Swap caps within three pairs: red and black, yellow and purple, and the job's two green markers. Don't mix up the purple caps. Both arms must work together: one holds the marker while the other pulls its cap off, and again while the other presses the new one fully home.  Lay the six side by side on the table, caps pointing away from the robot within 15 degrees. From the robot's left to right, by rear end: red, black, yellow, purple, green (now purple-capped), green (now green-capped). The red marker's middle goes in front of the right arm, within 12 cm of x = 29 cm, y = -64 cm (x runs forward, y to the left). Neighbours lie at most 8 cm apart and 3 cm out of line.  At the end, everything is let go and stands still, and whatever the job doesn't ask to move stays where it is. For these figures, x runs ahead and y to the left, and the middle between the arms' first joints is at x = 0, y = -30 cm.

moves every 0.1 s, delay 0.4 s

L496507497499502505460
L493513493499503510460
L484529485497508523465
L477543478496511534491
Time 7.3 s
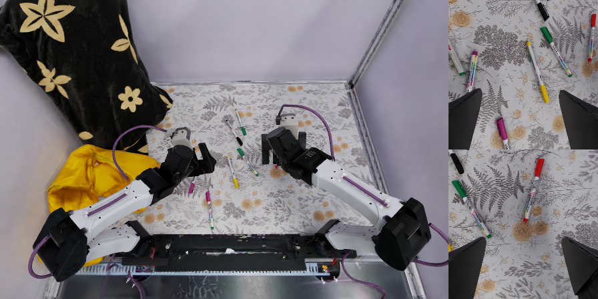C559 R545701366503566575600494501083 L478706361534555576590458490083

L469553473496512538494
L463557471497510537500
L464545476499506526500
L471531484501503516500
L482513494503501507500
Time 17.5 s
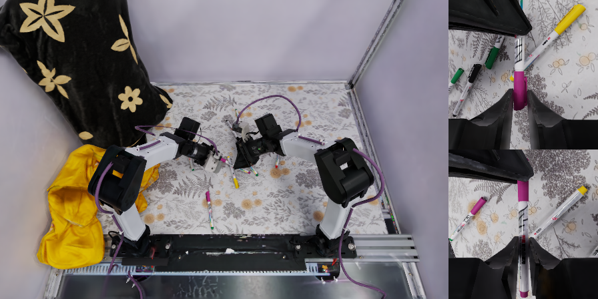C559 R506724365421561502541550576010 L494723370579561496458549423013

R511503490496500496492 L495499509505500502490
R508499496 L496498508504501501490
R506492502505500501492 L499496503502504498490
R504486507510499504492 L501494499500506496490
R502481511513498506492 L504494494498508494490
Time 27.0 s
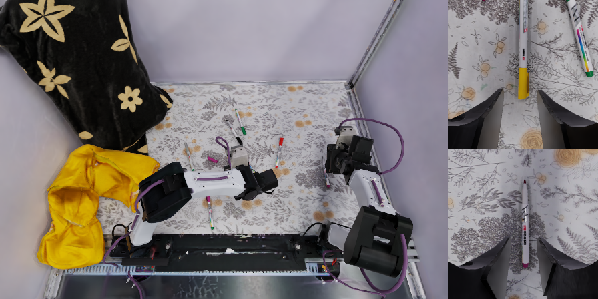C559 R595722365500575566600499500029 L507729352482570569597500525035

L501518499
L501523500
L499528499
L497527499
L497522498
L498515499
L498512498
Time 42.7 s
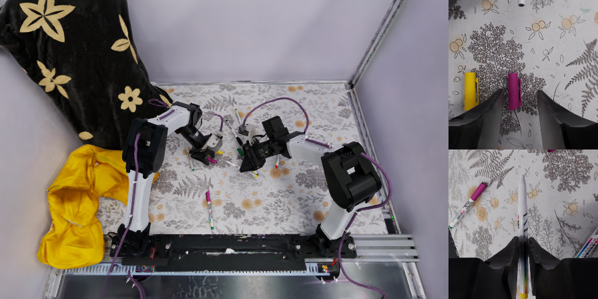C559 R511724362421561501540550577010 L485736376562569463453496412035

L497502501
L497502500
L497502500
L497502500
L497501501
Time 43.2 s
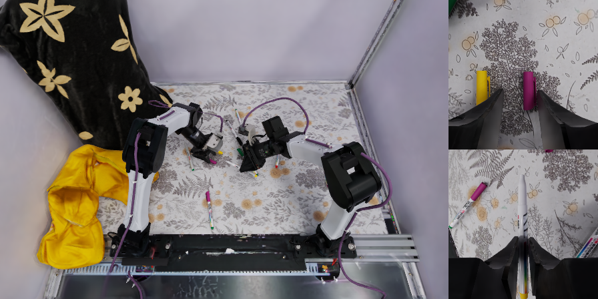C559 R511724362421561501540550577010 L486737379564570466453501412035

L498500501
hold
hold
hold
hold
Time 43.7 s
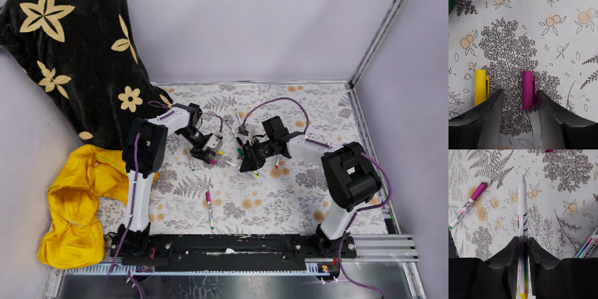C559 R511724362421561501540550577010 L485738379564570467453500412035

hold
L500499500500500500465
L500499500500500500465
L500499500500500500478
L500499500500500500487
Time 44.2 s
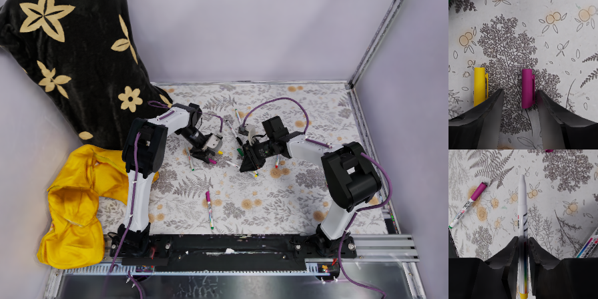C559 R511724362421561501540550577010 L485738379563570467453500412035

L501499500500500500487
L500499500500500500487
R493501503500500499492 L500484500
R487502507499499498492 L500468500
R481502511499499497492 L500454500
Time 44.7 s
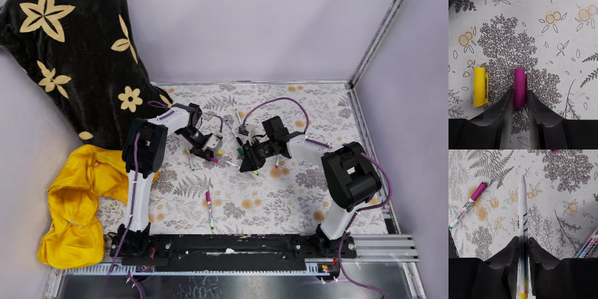C559 R511724362421561501540550577010 L485738379563570467453500412014

R477504514498498496492 L502441502
R482507507497499496492 L500451502507500497490
R490509502497499496492 L497468499510499495490
R496509499497500497492 L492486497519497490490
R497507500498500498492 L490497500527496486490
R496506501 L496498506536496481490
R496506501 L505491516543497478490
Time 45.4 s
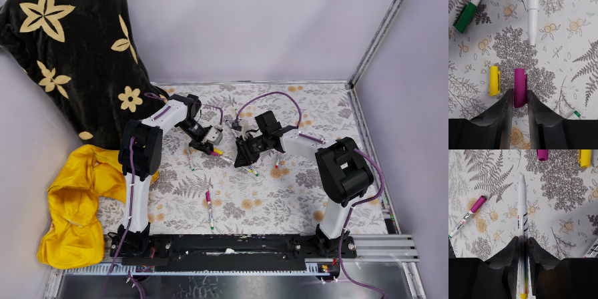C559 R506723366422562501540549578010 L485725380563571469454503411013

R496506500 L519486518536502480490
R497504500 L529483517526505485490
R498501500 L528483519516506489490
L522488511509505492490
R499498501 L514492505504503494490
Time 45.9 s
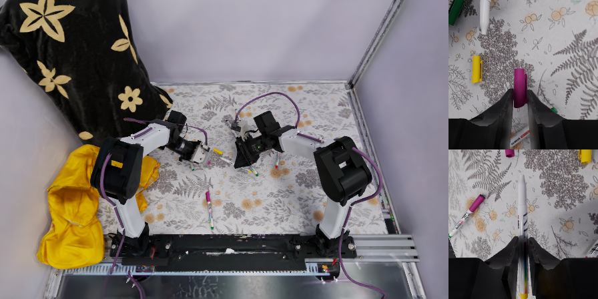C559 R506724366423564500541550577010 L478727371572569491460530414013

L511494504503503495490
L510495502502503495490
L510495501502503495490
L509496501501502496490
L507498500501502497490
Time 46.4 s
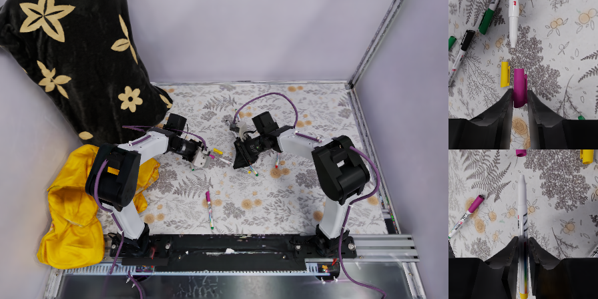C559 R505725366423564499541550576010 L482724375577564500461547421013

L504500500
hold
L499503500
L499503500
L499503500
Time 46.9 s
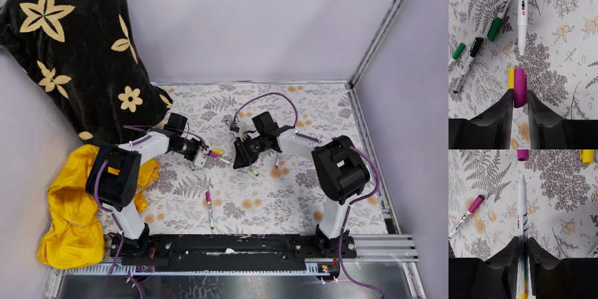C559 R505725366423564499541550576010 L485722376579561500461551423013

L499503500
L499502500
hold
hold
hold
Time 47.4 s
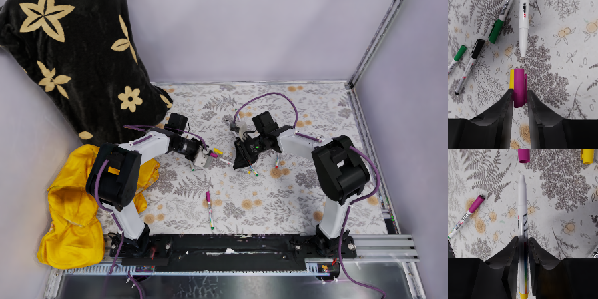C559 R505725366423564499541550576010 L485723376580560500461551423013

L502500498499501500490
L505500496498503499490
L504500496498503499490
L504499496499503499490
L503496498
L503495499
L503495499
L503495499
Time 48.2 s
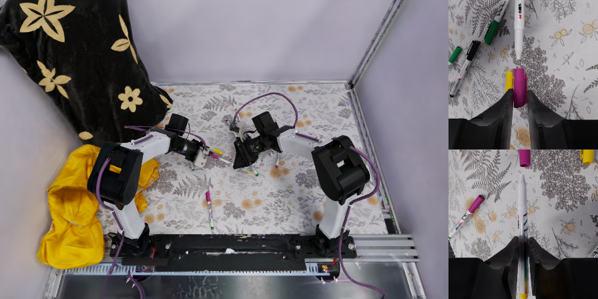C559 R505725366423564499541550576010 L485724375580560498461549422013

L503495500
L502495501
L501496501
L501498501
hold
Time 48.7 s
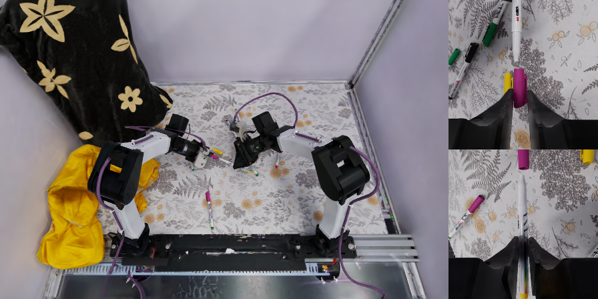C559 R505725366423564499541550576010 L486724374580560497460549423013

hold
hold
L505499496500502500490
L510499492500504500490
L510499493500503500490
L506500495
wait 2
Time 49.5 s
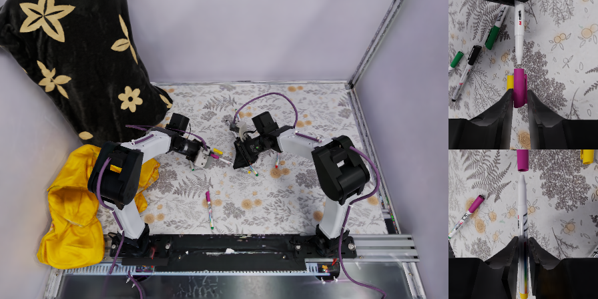C559 R505725366423564499541550576010 L487723374580560496459550424013

hold
L503501499499499498490
L506501498498498495490
L509501497498498495490
L512501494498498496490
L512501494
L512501494
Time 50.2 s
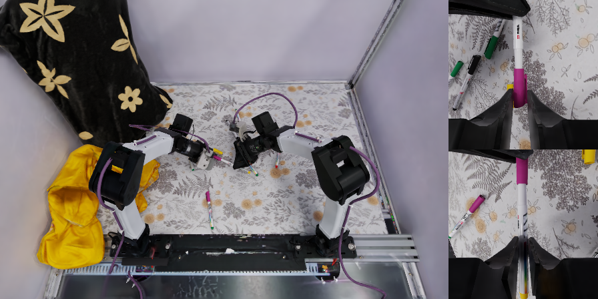C559 R505725366423564499541550577010 L489723373580560494457550425013

R496496504502500502492 L514499491500501497490
R492492508505499504492 L516496488500503496490
R486486513508498506492 L518493484499506494490
R481481517511497508492 L519491481498507492490
R475474523515497511492 L524489475497510490490
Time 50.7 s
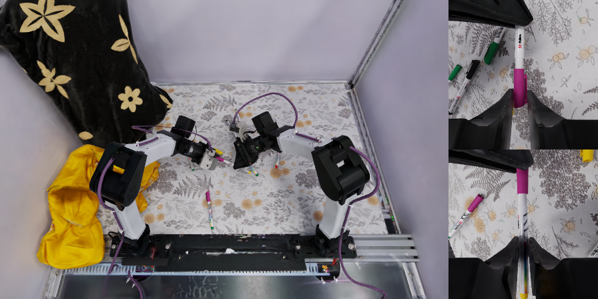C559 R506725366424565499542550576010 L492724371581558494460548422013

R469467529519496514492 L530486469496512488490
R466463531521495515492 L532485464495514487490
R463459533523495517492 L532484462494514487490
R463459533523495517492 L531484462494514487490
R463459533522495517492 L531484463494514487490
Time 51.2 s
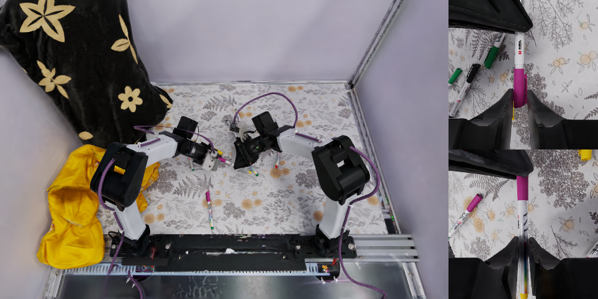C559 R506725366424566500543549576010 L494724371581558493459548423013

R474473522515496512492 L520489475497510491490
R486486512508498507492 L510494487499505494490
R493493505504498504492 L503497493500502497490
R499499499500499501492 L497499500502500499490
R499499499 L498499499
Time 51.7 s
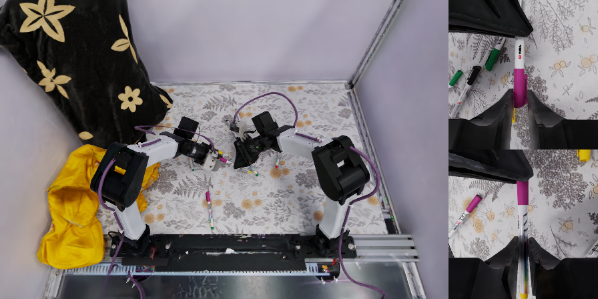C559 R506725366425566500543549576010 L494724371582557494460548422014

R498499499 L498499499
R498499499 L498499498
R498499499 L498499498
R498499499 L498499498
R498499499 L498499499
R498499499 L498499498
R498499499 L499499498
R498499499 L500499498
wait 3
L500500499499500499521
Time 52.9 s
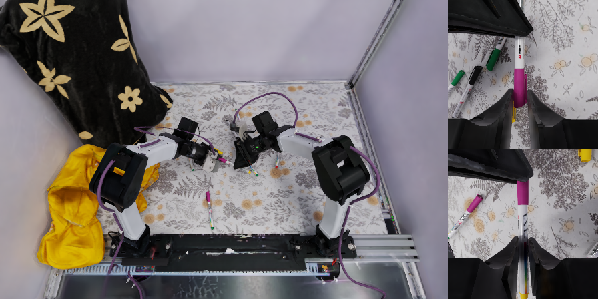C559 R506725366424565500542549576010 L494723371582557494460550423013

L500500499499500500521
L500500499499500500520
R501501498
R503502497 L498501502
R503502497 L499501502
R503502497 L499501502
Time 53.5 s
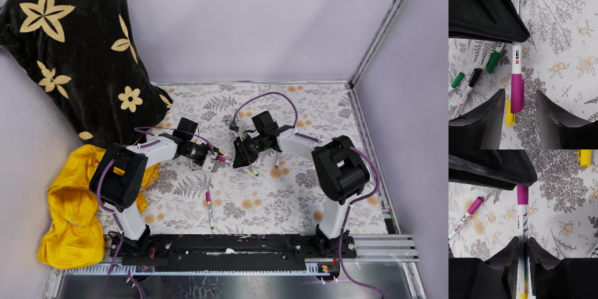C559 R505725367423564501541549577010 L494723370583556493460550423032

R508502494 L494499503
R513502491 L489496504
R522502487 L486494504
R529501485 L484490505
R549499490503510496492 L487493512496500504500
R566500496506519492492 L491496518492501507500
R582502502509528487492 L498507536479501515500
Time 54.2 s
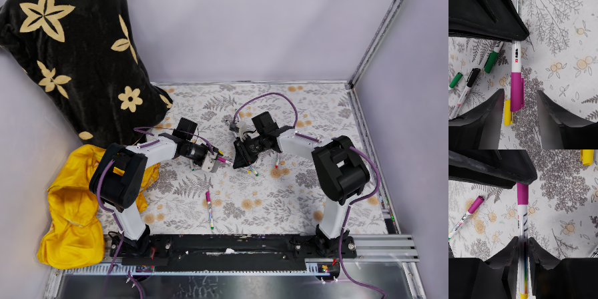C559 R505725365424564499541549577010 L493723369582556493460549423034

R587503511512534484492 L499527544465500524500
R590506515512538481492 L496538537461500527500
R592510515511541480492 L488541518461499527500
R594511514510543479492 L481528490470500521500
R596510514510543479492 L482513482479500515500
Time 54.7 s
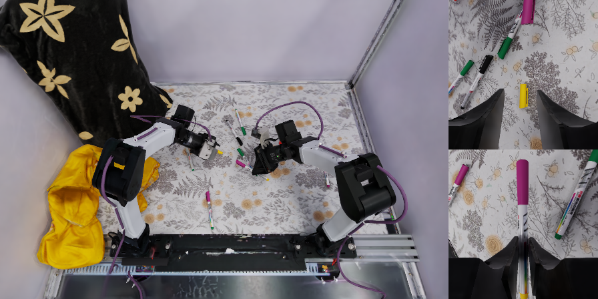C559 R526724360428568514556544570010 L492718380579560490457543420034

R597509513510543479492 L483507479487500510500
R598508513510543480492 L487505487492500507500
R585513511509537482492 L491506494495500505500
R572517509508531485492 L492506497497500504500
R547522508506520489492 L494505499498500503500
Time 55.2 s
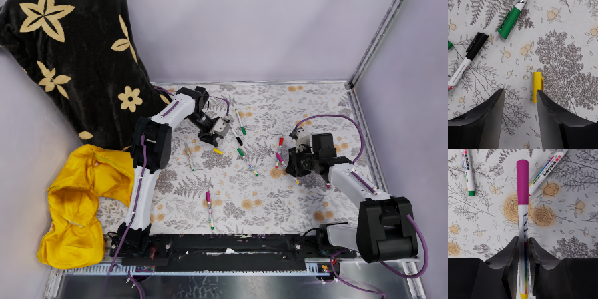C559 R559726363460576551589521540010 L493728391566569470452507412034

R528524508504513493492 L496506500
R517522508503508495492 L498506501
R513517508503507496492 L500505501
R512508508504506496492 L501502501
R511503507504506497492
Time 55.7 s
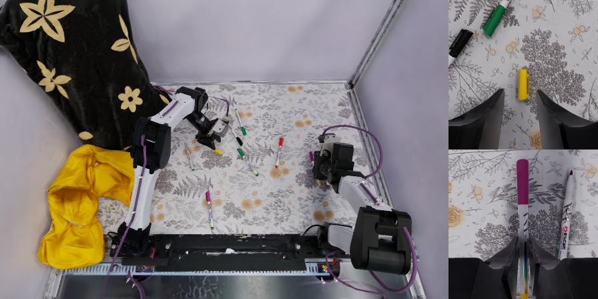C559 R584732364493575565600504506010 L491728389563570467452501412034

R510502505503505497492 L501498501
R509503502502505498492
R509504501501505498492
R509505500500505498492
R508504500500505498492
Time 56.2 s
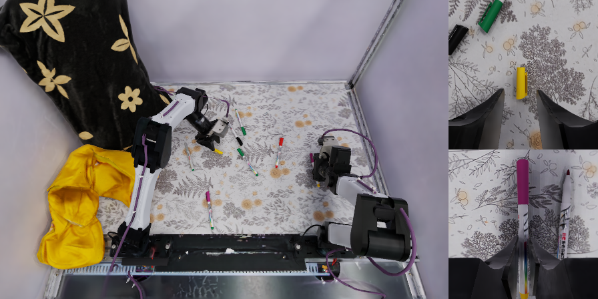C559 R585736365495574567600502505010 L490729389562570466452499412034

R506502500500504499492
R504500500
R502500500
hold
hold
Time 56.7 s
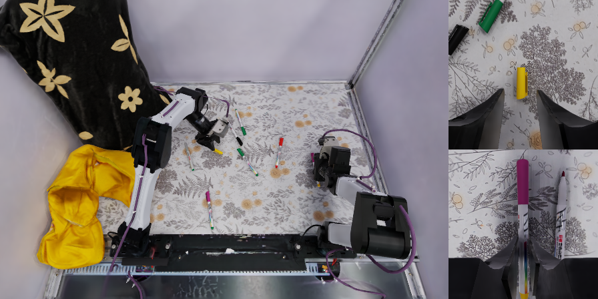C559 R586737366498574568600500502010 L490729389562570466452499412034

hold
hold
R499501499499499500520
R499500499499499500520
R499500499499499500518
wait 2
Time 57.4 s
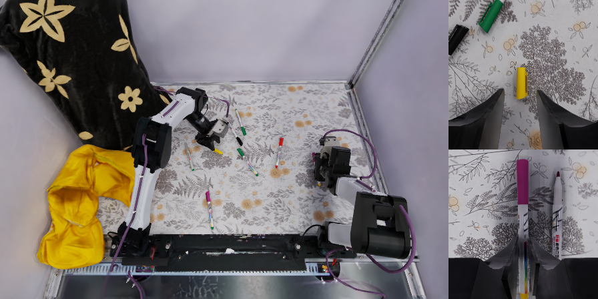C559 R587737366500573568600500500010 L490729389562570466452499412034

hold
hold
R500485500 L500508500
R500469501 L500517500
R501454503 L500522499
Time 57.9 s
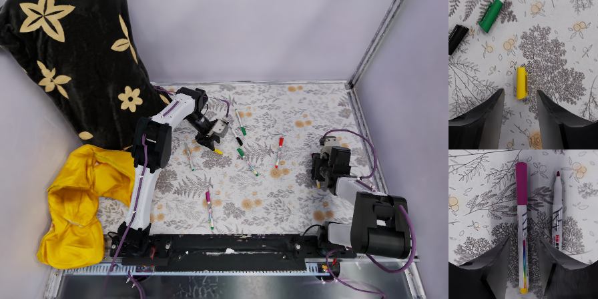C559 R587737366500573568600500500029 L490729389562570466452499412034

R501444505 L499526497499501500500
R508468500501500499500 L499523497
R515494494499500500500 L499522496
R523524492 L498521494496500501500
R526538494500497500500 L498520493495500502500
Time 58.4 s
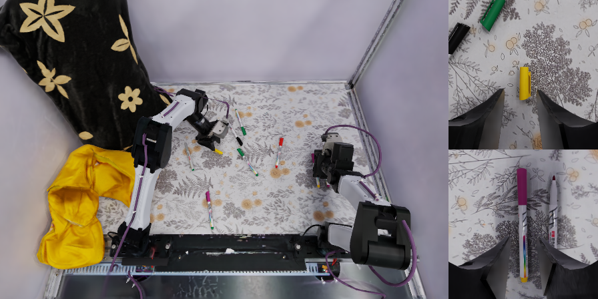C559 R587729367500573568600500500029 L490731389563571467452502412034

R515540498501495500500 L498518493495500502500
R506530505505494499500 L498516493496500502500
R500510514509494498500 L498514494496500501500
R498500517510494497500 L498514494496500501500
R499497514508496498500 L498513494496500501500
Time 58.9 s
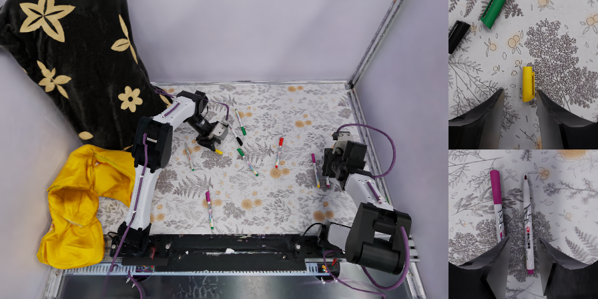C559 R596731364503575566600501495029 L491734390563571468452504413034

R498499511506496498500 L498510494497500501500
R497502507504496499500 L499505496
R496504504503496499500
R496502504503497499500 L501498501
R496500504503497499500 L501498501
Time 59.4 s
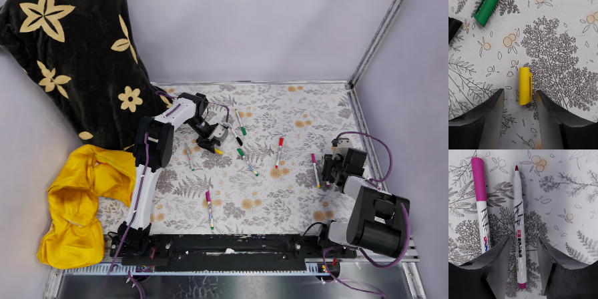C559 R597737365502573568600500496029 L490737389562570466452501413034

R496499504503497499500 L501498501
R496499503503497500500 L501498501
R496500503502497500500 L501498501
R496500503502497500500 L501498501
R496499503502497500500 L501498501
